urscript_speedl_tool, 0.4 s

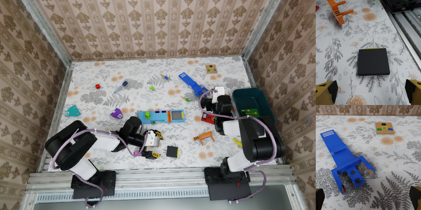R 263 850 528, -3 43 90, 100 -2 4, 93. L -13 887 274, 87 48 -12, -15 3 -99, 76. Camera 939, -2 87 49, 100 2 0

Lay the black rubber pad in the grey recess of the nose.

speedl(in_tool([0.000, 0.000, 0.000, 0.00, 0.00, 0.00]), a=5) # right
rq_move(0) # right
speedl(in_tool([-0.004, 0.001, -0.001, 0.00, 0.01, 0.00]), a=5) # left
rq_move(47) # left
